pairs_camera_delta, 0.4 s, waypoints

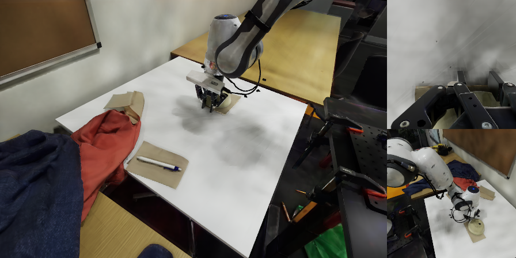R 60 -91 824, -10 72 69, -83 -44 34, 36. Camera 508, 9 -72 -69

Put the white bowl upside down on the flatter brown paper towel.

position x=+9 y=-13 z=+10 rotation rx=+0.0 ry=-0.1 rz=-0.2 grip=-1
